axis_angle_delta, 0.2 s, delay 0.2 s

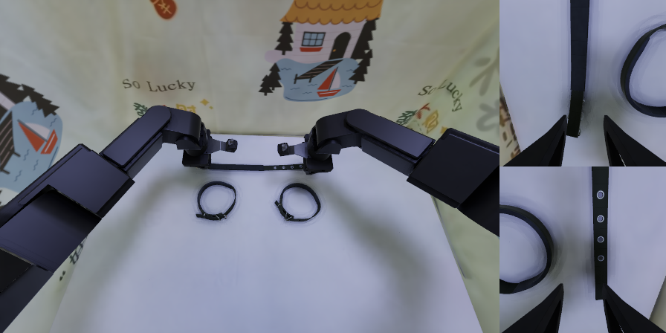R 543 -145 66, 8 4 -100, 100 -3 8, 41. L 557 163 71, 12 -3 -99, -99 0 -12, 38. Base. Camera 217 23 630, 50 1 -87, 0 -100 -1

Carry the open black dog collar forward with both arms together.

right position: 1.1 -1.2 0.2; rotation: -0.89 -0.11 0.44 2.1; gripper: 4.2
left position: 0.8 0.4 0.2; rotation: 0.58 -0.01 -0.82 1.7; gripper: 3.8
base: 0.0 0.0 0.0
